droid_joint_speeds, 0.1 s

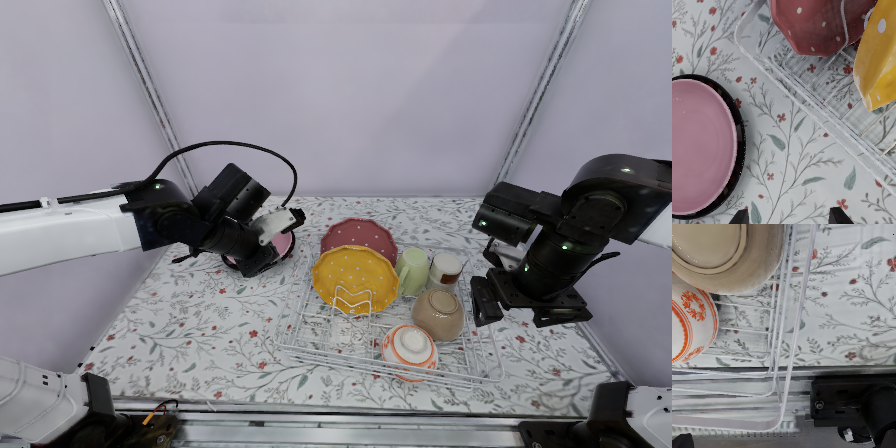R joints 46 74 72 -89 -1 46, 131 -262 190, -1 -1 -100, -1 -100 1, 94. L joints -47 83 69 -43 -11 14, 274 154 190, 51 -25 -82, -76 -57 -30, 39. Camera -93 8 579, 77 2 -64, 2 -100 -1

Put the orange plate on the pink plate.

[0.00, 0.00, 0.00, 0.00, 0.00, 0.00, 0.00, -0.40, 0.11, 0.05, 0.15, -0.31, 0.14, 0.57]
